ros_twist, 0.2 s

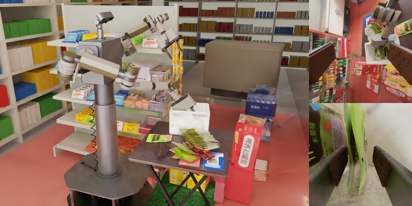R 605 189 128, 53 39 -75, 79 9 61, 39. L 450 226 556, 61 -40 -68, -76 -7 -64, 83. Camera 990 -1678 909, -32 88 -34, 94 34 0

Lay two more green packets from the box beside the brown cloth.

right_twist: {linear: {x: -0.001, y: 0.003, z: -0.012}, angular: {x: 0.00, y: 0.00, z: 0.04}}
right_gripper: {position: 0.034}
left_twist: {linear: {x: 0.000, y: 0.000, z: 0.000}, angular: {x: 0.00, y: 0.00, z: 0.00}}
left_gripper: {position: 0.084}
